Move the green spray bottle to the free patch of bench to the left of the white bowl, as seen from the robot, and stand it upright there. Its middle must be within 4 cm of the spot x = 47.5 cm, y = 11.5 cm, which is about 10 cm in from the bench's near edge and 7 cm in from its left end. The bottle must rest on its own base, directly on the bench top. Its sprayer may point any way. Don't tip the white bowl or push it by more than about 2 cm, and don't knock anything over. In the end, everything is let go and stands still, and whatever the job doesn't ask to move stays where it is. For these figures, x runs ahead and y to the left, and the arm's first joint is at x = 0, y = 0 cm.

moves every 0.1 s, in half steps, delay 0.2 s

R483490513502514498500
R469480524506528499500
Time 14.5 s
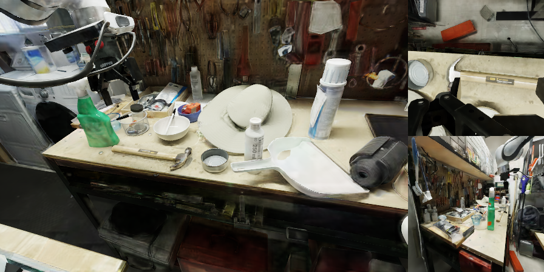C534 R440556373514596474405520523088e359462299

R449468539510540500500
R437458546510548500500
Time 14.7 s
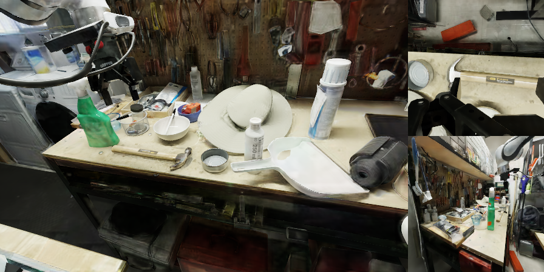C534 R440556374514596475406521527088e359462299

R431452547512552500500
R429450547513554498500
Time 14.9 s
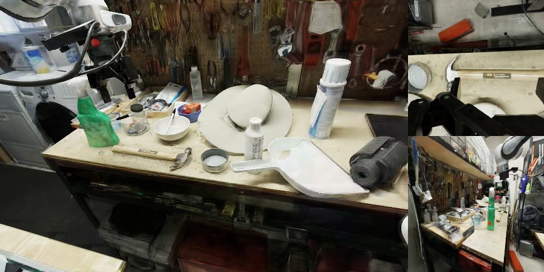C534 R436555378511597476410520538088e359462299

R428452544513554498500
R428454544512554500500
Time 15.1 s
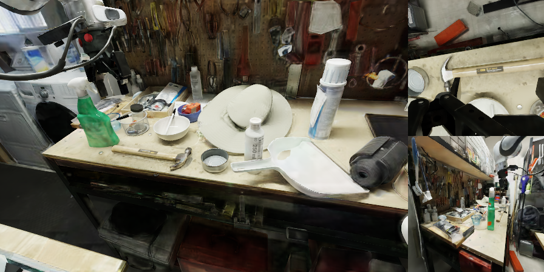C534 R431552382509597478416519550088e358462299

R426456544510554500500
R428458544510556500500
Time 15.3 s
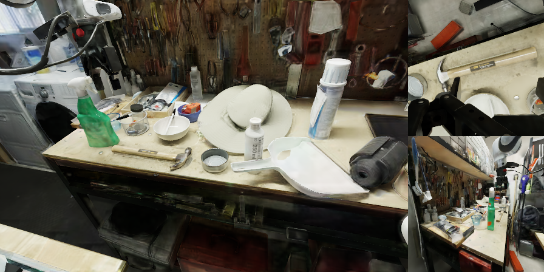C534 R426549386507598481423518562088e357462299

R428462544510556500500
R425464546512556500500
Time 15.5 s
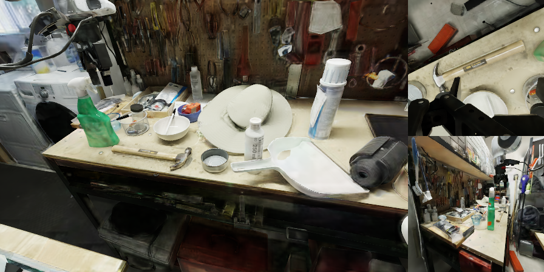C534 R421547389505598483432516572088e356462299

R426466544512556502500
R426468544512554502500
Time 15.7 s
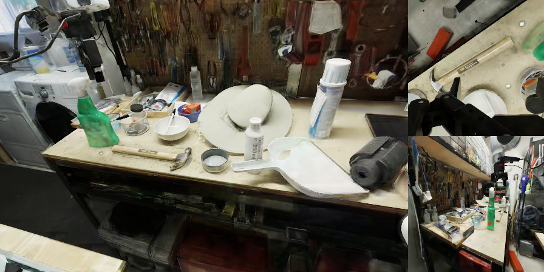C534 R416545393504599486443514581088e355462299

R426470544512554500500
R425472546510554500500
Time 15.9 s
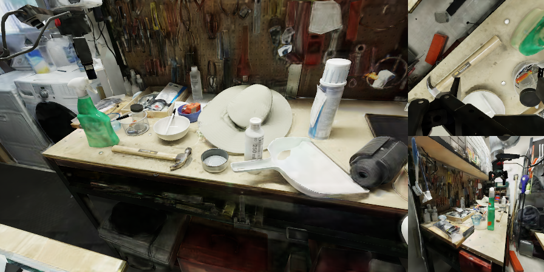C534 R411543397502599489455511588088e355462298

R445480532508540502500
R450484533508536502500
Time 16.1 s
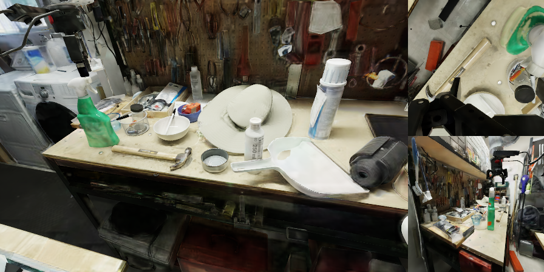C534 R405541401501600491469508595088e354462298

R455488532510534502500
R457488532510534500500
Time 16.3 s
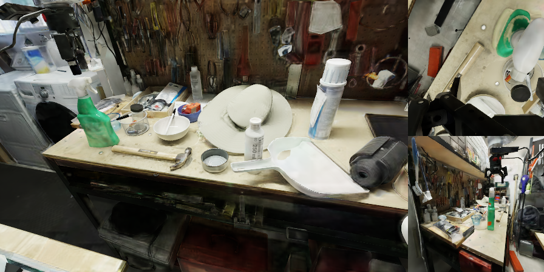C534 R402541403500600492475508597088e353462298

R466490528508526500500
R469492524508522500500
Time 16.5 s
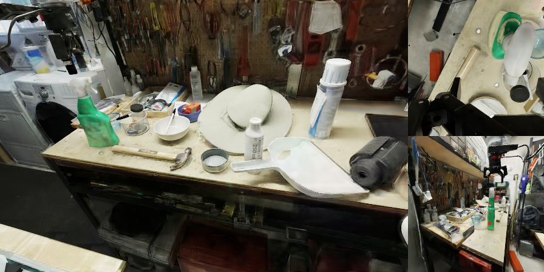C534 R399541405500600494483506598088e353462298

R473494523508520500500
R473494521508520502500
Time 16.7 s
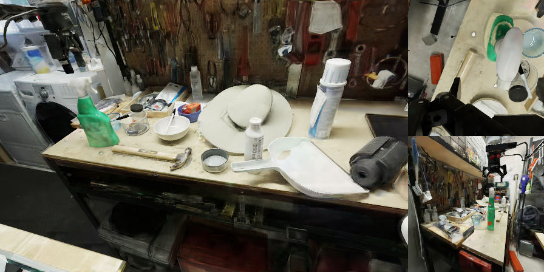C534 R397540406500600495488505599088e352462298

R476496520508518502500
R476496518508516502500
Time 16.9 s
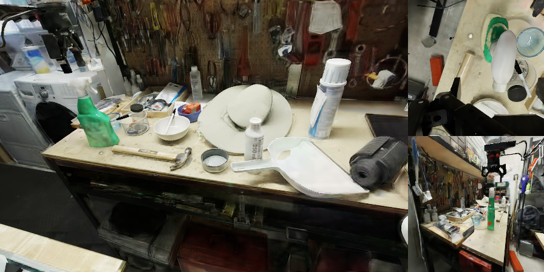C534 R396540407500600496493504600088e352462298

R476496518508516502500
R476498518508514500500
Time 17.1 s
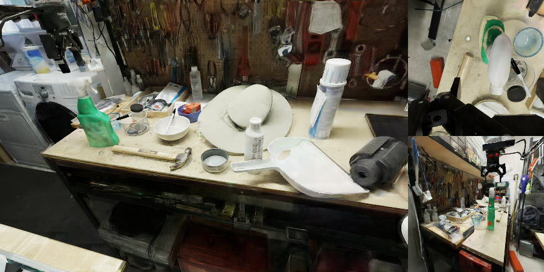C534 R395540409500600497497503600088e352462298

R479498514506512501500
R482500511506508501500
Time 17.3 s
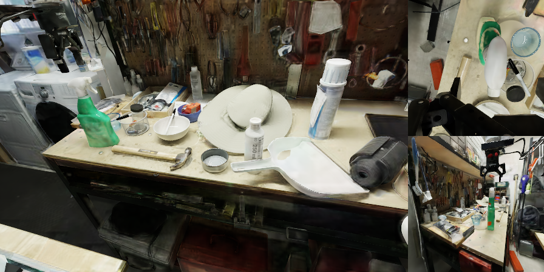C534 R394540410500600497500503600088e352462298

R487500505506506501500
R489500504506506501500
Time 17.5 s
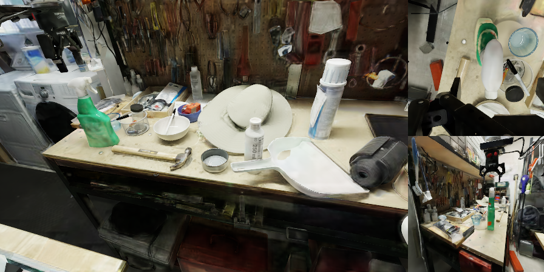C534 R393540410500600498501502600088e352462298

R491500504504504501500
R489500502
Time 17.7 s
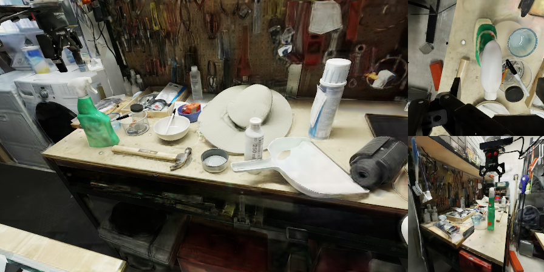C534 R393540410501600498502502600088e352462299

R491500502
R494498501
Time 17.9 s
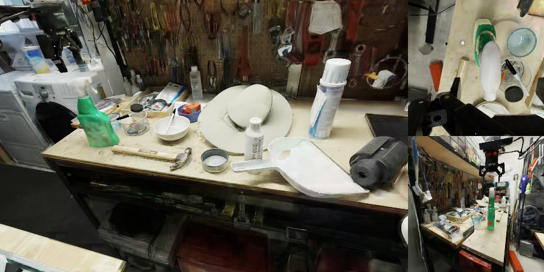C534 R392540411500600499503501600088e351462298

R496498499
hold
